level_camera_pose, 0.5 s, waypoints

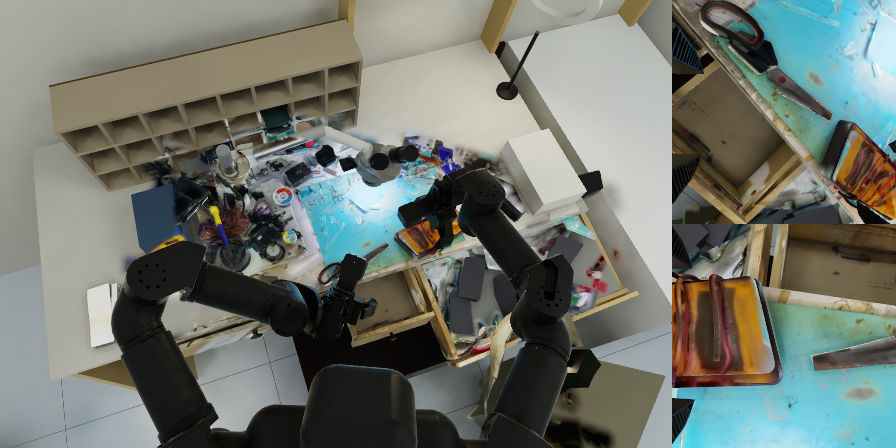R 265 1185 501, -7 99 -12, -45 8 89, 94. L 71 1135 310, 30 86 41, 89 -11 -44, 65. Camera 1222, 1 91 41, 100 -2 0
R566796375493599488455508589094 L518784328530586541589489456065

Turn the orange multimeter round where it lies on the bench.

R566802374493599487455508589094 L506787339548578540570494428066
